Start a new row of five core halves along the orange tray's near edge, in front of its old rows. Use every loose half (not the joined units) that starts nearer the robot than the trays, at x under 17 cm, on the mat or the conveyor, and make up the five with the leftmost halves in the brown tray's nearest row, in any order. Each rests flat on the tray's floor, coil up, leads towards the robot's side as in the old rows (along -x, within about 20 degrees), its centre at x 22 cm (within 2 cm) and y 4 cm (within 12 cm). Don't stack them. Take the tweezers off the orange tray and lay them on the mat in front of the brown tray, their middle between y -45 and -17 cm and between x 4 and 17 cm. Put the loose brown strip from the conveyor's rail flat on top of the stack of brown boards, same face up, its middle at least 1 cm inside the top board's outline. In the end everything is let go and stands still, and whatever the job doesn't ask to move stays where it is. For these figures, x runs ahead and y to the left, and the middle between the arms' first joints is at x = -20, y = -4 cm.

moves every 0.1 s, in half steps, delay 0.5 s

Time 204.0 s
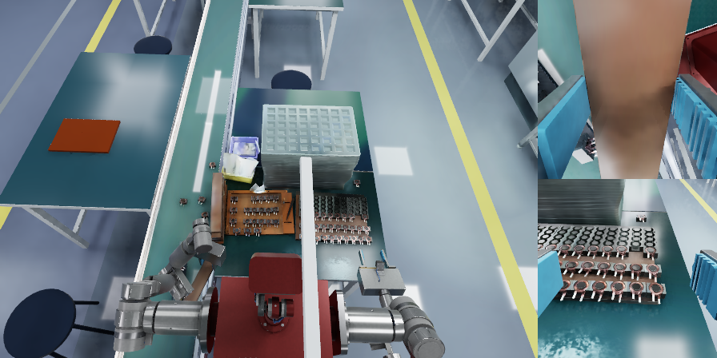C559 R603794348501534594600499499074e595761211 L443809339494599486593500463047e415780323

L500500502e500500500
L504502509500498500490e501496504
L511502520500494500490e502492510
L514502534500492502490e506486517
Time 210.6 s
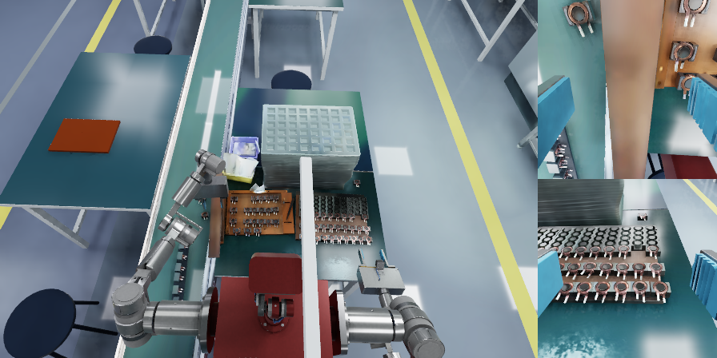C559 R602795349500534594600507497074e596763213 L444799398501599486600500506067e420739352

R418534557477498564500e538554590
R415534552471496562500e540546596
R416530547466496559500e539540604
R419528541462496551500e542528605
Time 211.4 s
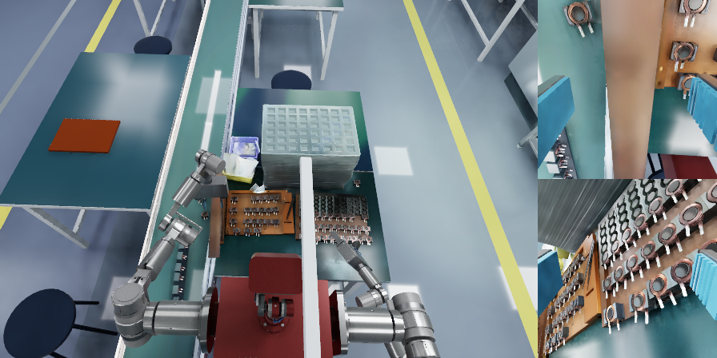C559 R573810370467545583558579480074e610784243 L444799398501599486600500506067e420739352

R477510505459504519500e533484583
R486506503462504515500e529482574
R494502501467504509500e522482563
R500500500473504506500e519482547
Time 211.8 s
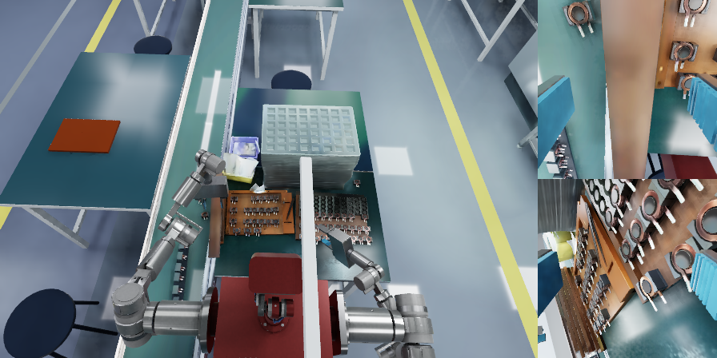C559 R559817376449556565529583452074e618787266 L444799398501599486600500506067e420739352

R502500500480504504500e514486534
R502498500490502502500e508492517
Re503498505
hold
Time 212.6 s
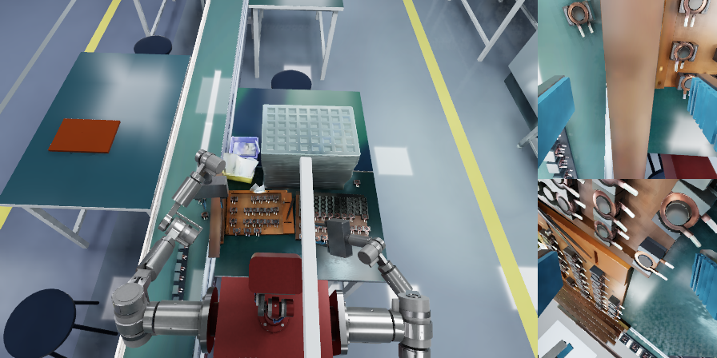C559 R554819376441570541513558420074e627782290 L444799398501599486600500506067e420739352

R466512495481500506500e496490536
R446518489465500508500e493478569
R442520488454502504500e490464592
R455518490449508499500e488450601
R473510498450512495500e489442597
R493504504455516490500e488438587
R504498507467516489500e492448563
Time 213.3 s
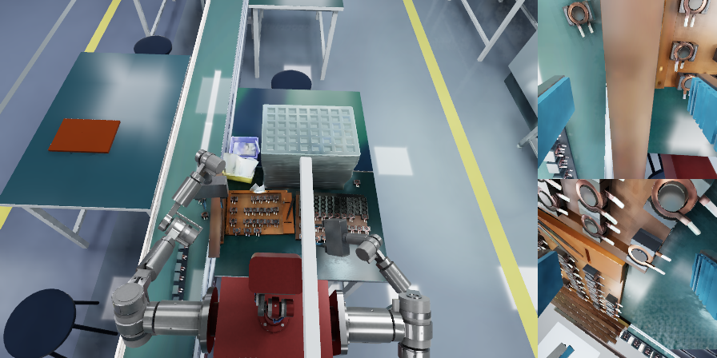C559 R550821375439572533510549413074e626780295 L444799398501599486600500506067e420739352

R506496509482510494500e494466536
R503496505493504497500e499486513
hold
hold
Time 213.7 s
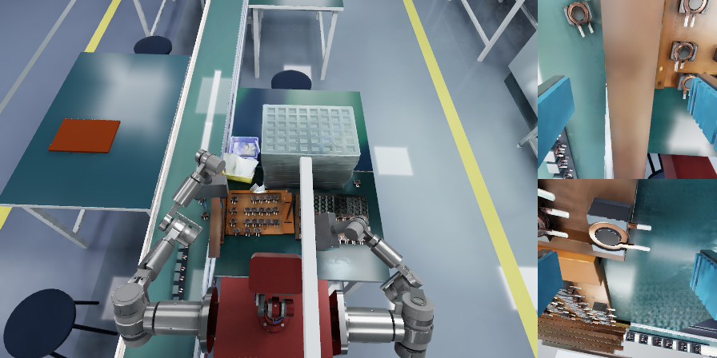C559 R542825373442581508502512401074e624770315 L444799398501599486600500506067e420739352

hold
hold
R496504501500500500470
R490510502502500502470
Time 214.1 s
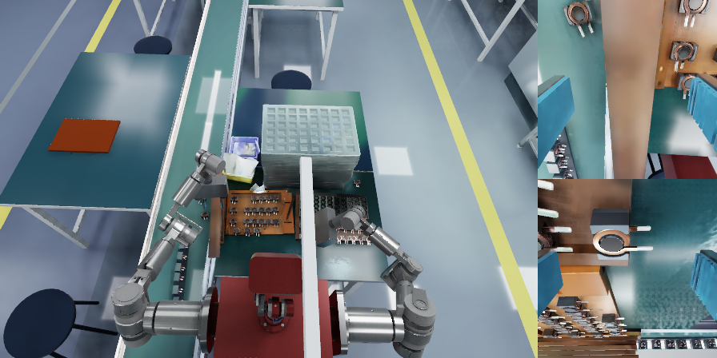C559 R543825375446584502496500400074e623764323 L444799398501599486600500506067e420739352

R490512500502500502490
R492510500
R494508501
R498508500
R500516500
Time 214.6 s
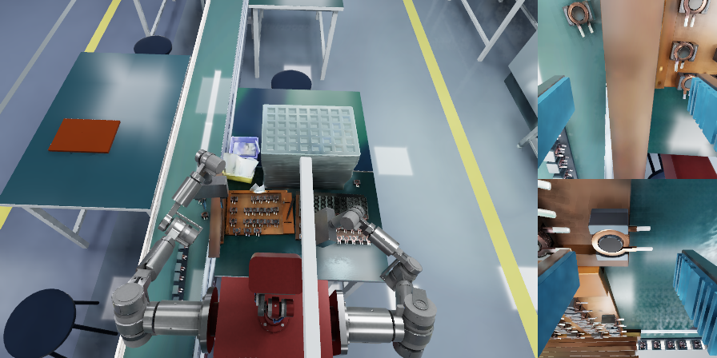C559 R542825375446584502496499400051e622764323 L444799398501599486600500506067e420739352

R500522500
R500512500
R500508500
R500510500
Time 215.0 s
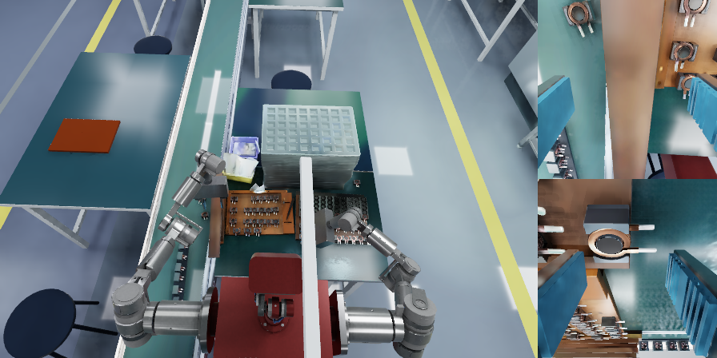C559 R540828375445584502496500400046e621765322 L444799398501599486600500506067e420739352

R498506500500500498481
R498502500500500498481
R500500500500500500489
R500500500500500500489
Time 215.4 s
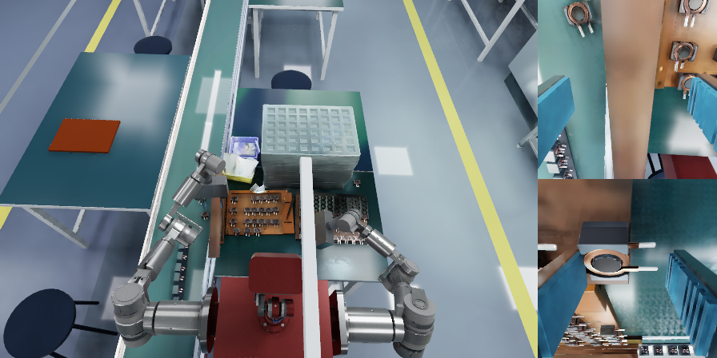C559 R541831375445584502496500400046e621766322 L444799398501599486600500506067e420739352

R500500500500500500489
R500490500
R500482500
R500476500
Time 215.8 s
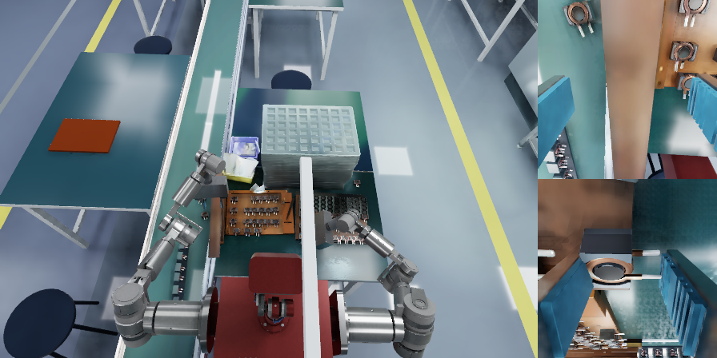C559 R540832375446584502496500400038e620766322 L444799398501599486600500506067e420739352

R500474500
R500478500e498502500
R500478500e496502501
R500474500
R500482500
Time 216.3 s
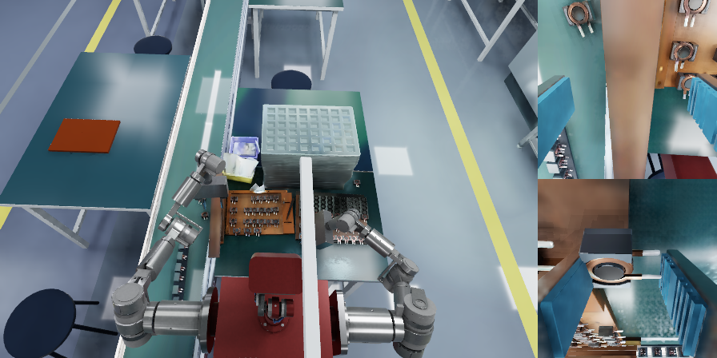C559 R540831374446584502496500400038e620766322 L444799398501599486600500506067e420739352

R500492502
hold
hold
hold
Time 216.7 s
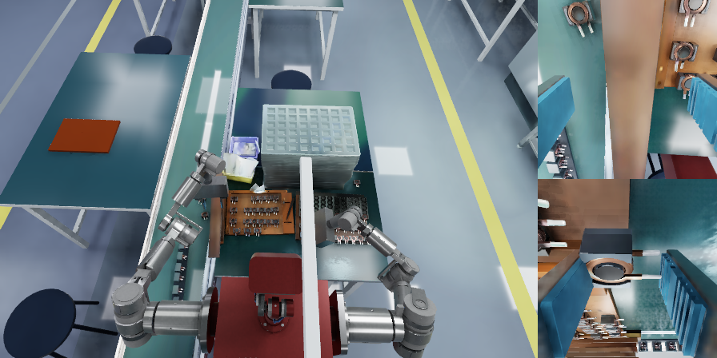C559 R541825374446584502496500400038e621765323 L444799398501599486600500506067e420739352

R480502502498498502490e486498509
R430508509497496503490e447494528
R378512515495494503490e404484548
R347510513497492503490e378472550
R349502513502494500490e372466541
R377498511505496497490e391466524
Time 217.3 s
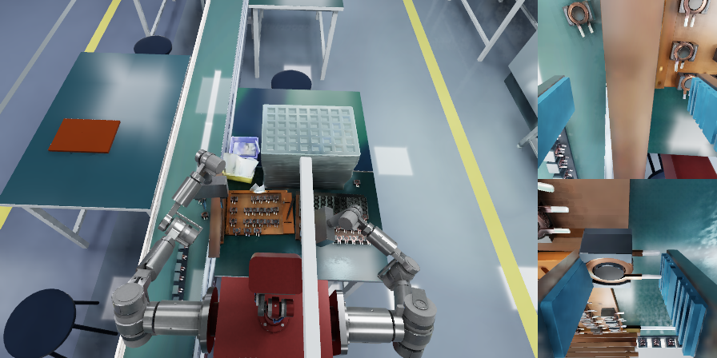C559 R540823375446584502496500400038e619764324 L444799398501599486600500506067e420739352

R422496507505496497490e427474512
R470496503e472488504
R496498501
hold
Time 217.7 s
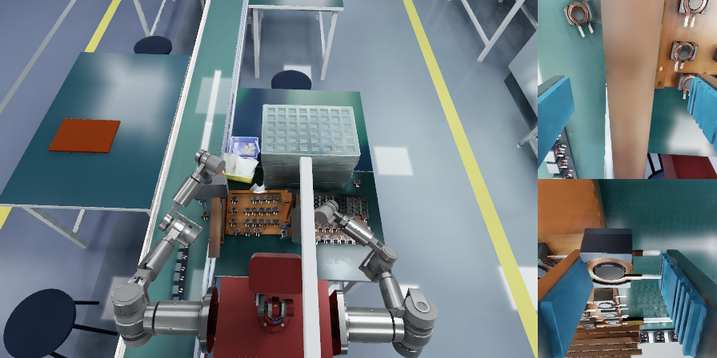C559 R518825378444583497499496400038e603761332 L444799398501599486600500506067e420739352

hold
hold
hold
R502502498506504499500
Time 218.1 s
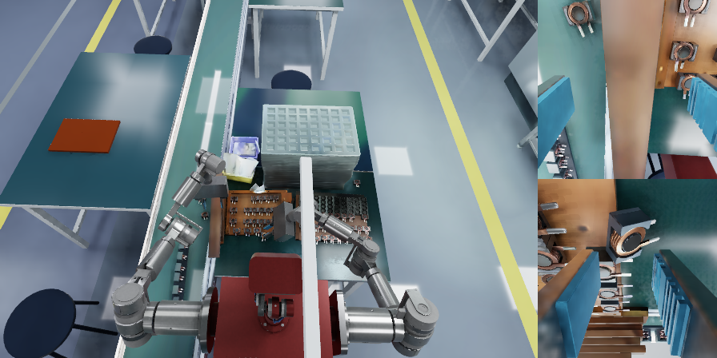C559 R500825379446584499502500400029e587756335 L444799398501599486600500506067e420739352

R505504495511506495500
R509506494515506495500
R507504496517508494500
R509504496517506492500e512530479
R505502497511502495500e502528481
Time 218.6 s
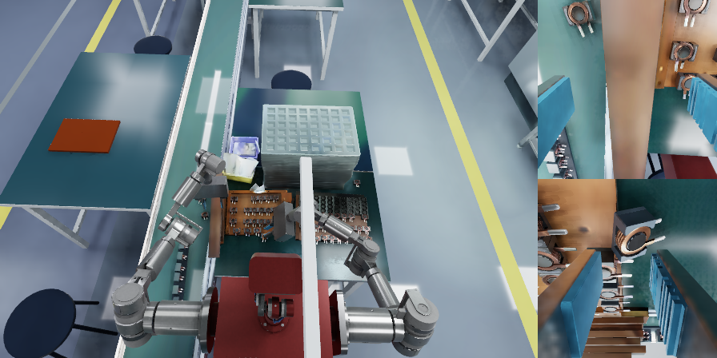C559 R500825379446584500501501400027e588756335 L444799398501599486600500506067e420739352

R503504497510504498504
R505504497511506495500
R505504495511506495500
R505504495511506495500
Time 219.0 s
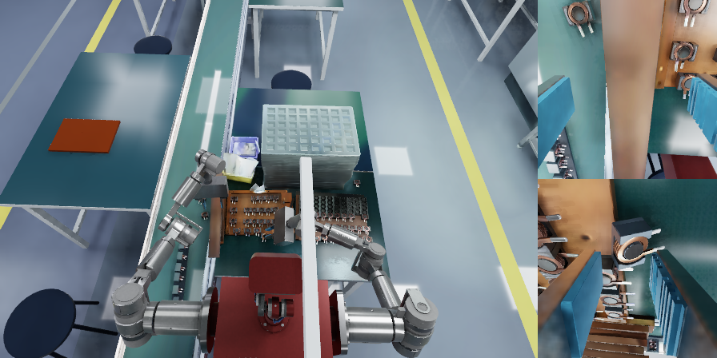C559 R502826378450586512496512401027e593760333 L444799398501599486600500506067e420739352

R505504497511504495500
R505502497513504495500
R505504497513506495500e497522478
R505504495511506495500e495522479
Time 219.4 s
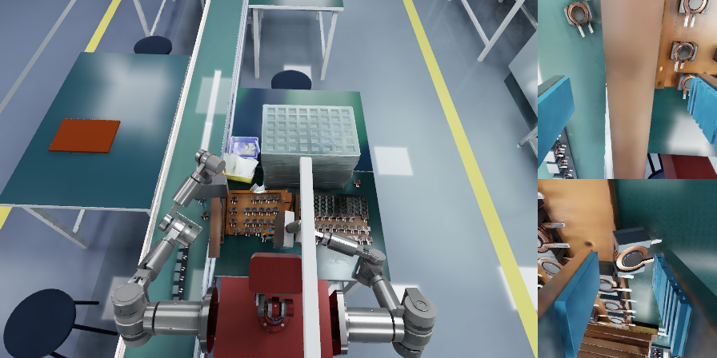C559 R502826377453586521493520402031e594764330 L444799398501599486600500506067e420739352

R507504494511506495500
R503502497509504496500
R503502497509504496500
R505502495511504495500
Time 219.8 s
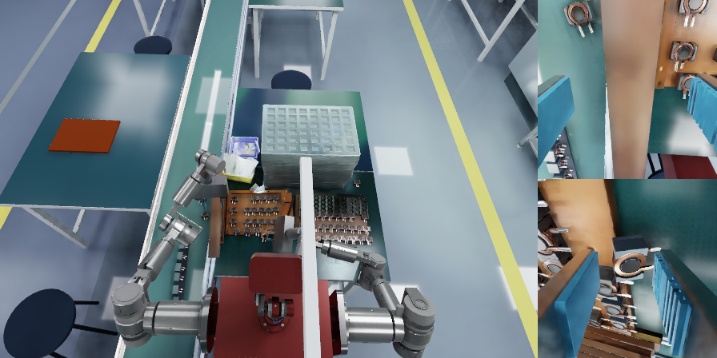C559 R504827377458585531490530405031e595767327 L444799398501599486600500506067e420739352

R503502497506502499500
hold
hold
hold
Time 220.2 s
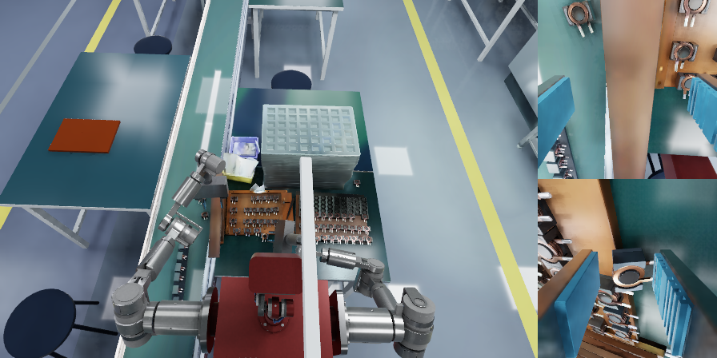C559 R505828376462584539487537408031e594771323 L444799398501599486600500506067e420739352

hold
R493508506
R486516511502498500500
R490512510
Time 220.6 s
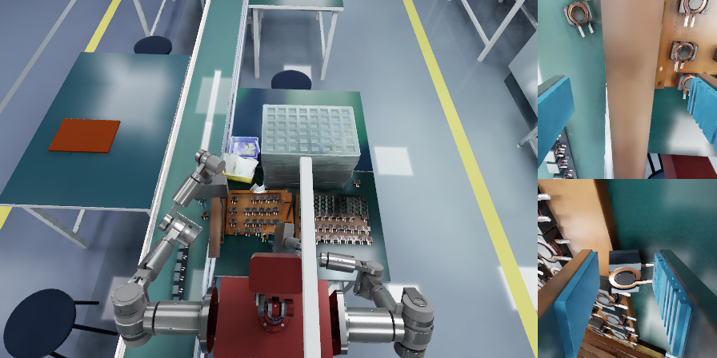C559 R505828375463583543487541410031e594772322 L444799398501599486600500506067e420739352

R493510508
R493514508
R493512506
R495508505
R498504502500500500481
R500502500500500500481
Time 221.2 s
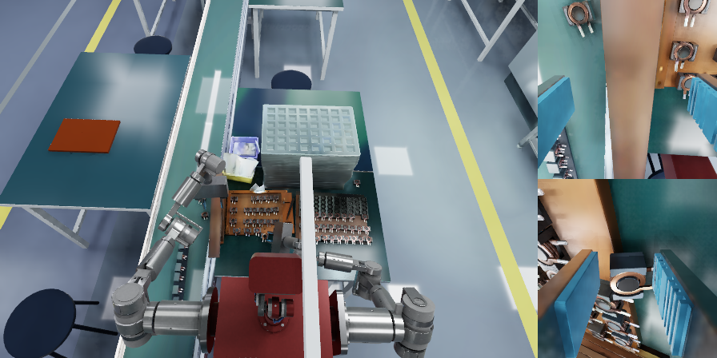C559 R504830377463582543487541410031e592772322 L444799398501599486600500506067e420739352

R500502500500500500491
R500500500500500500491
R500500500500500500491
R502492498
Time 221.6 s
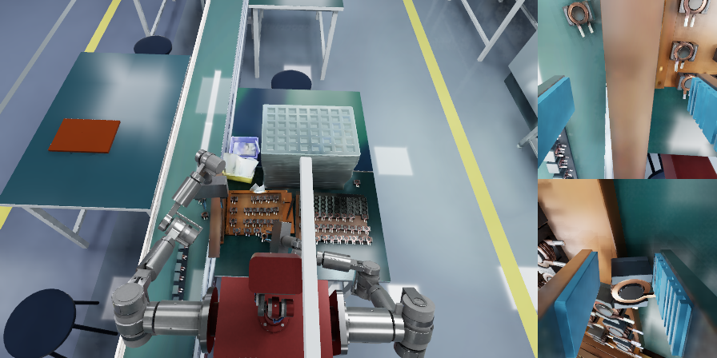C559 R502832379463582544487542410031e591772322 L444799398501599486600500506067e420739352

R503482497
R504486501494498499490
R505494505487498499490
R504494507484496500490
R502494510481494498490
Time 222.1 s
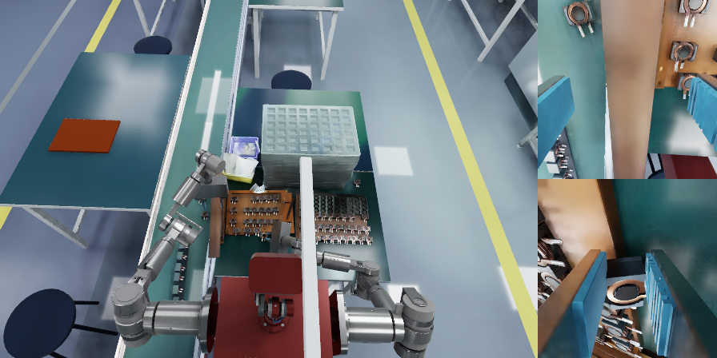C559 R502832378463582544487542410021e591772322 L444799398501599486600500506067e420739352

R502492510483494498490
R499494504490496500490
R501496506490498500490
R503496505488496501490
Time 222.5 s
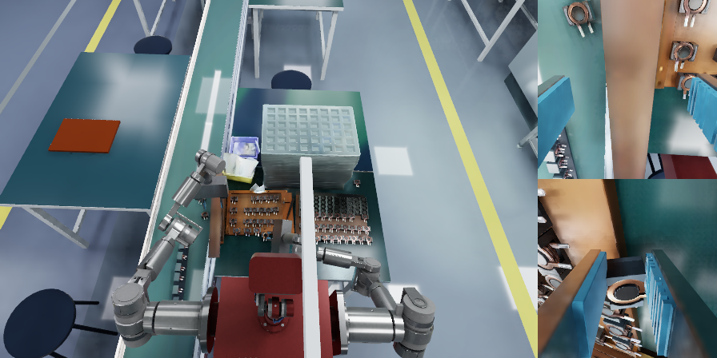C559 R504831378463584539488538408021e591770324 L444799398501599486600500506067e420739352

R501494506488496501490
R501496506489496498490
R501494506489496498490
R499496504492498500490
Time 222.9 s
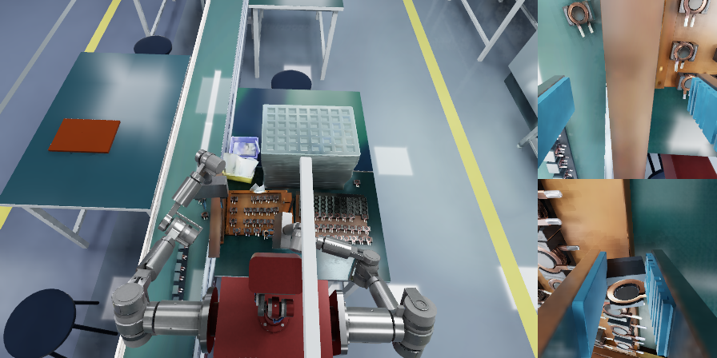C559 R504830380463589526493526404021e589764330 L444799398501599486600500506067e420739352

R499496504492498502490e484496500
R501496504490496500490e480492502
R500496502489498498490
R499494504490498500490
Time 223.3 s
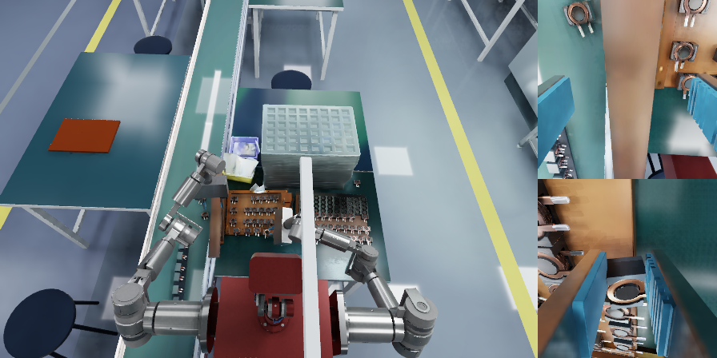C559 R505829381463591517496517402021e587760332 L444799398501599486600500506067e420739352

R501494506490496500490
R501496504494498499490
R498496502494498499490
R501496504490496500490
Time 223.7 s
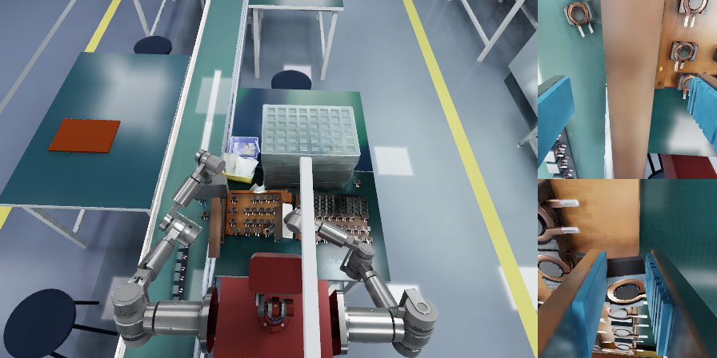C559 R506828382463592510498510401021e583758333 L444799398501599486600500506067e420739352

R498496502492498500490
R496496501
hold
hold
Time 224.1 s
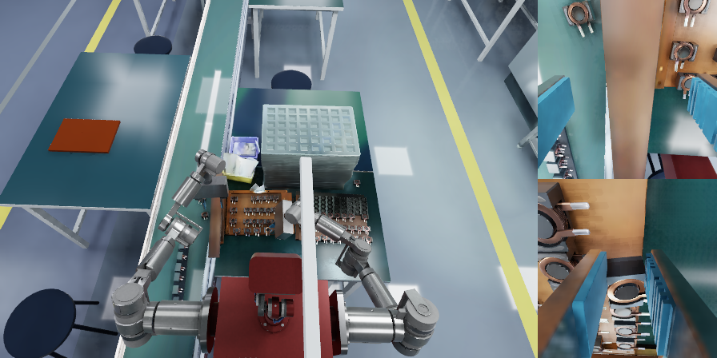C559 R506828383464593503500504400021e579754335 L444799398501599486600500506067e420739352

hold
hold
R502508502
R504516501
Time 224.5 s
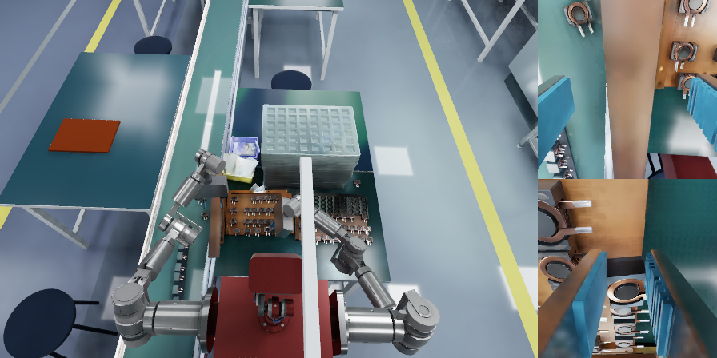C559 R506827384464593499501499400021e574751335 L444799398501599486600500506067e420739352

R502514500
R500510500
R500506500
R500504500
R500502500500500502514
R500500500500500502513
